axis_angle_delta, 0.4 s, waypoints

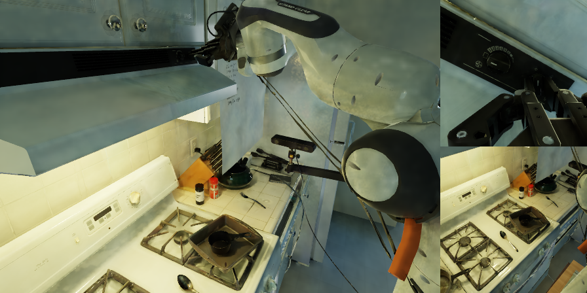R 647 -353 730, 99 0 -17, 9 -87 49, 20. Camera 175 351 763, 43 -81 -39, -88 -47 0

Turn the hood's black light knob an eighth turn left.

position: 0.0 0.0 -0.1; rotation: -0.99 0.01 0.16 6.7; gripper: 0.0
